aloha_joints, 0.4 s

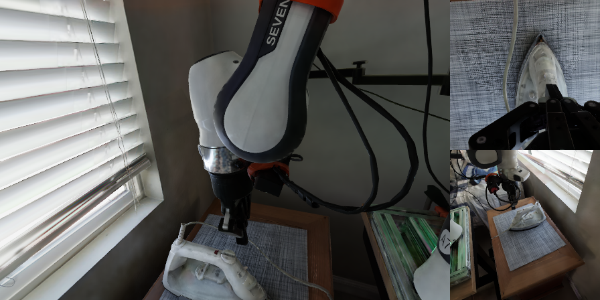R joints 5 3 -7 -158 2 155 1, 361 -7 176, -11 2 -99, 4 100 2, 0. Camera 263 318 516, 32 -86 -39, -94 -32 -6
[0.096, 0.049, -0.118, -2.757, 0.030, 2.706, 0.012, 0.00]

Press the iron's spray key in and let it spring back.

[0.096, 0.143, -0.122, -2.655, 0.014, 2.664, 0.008, 0.00]
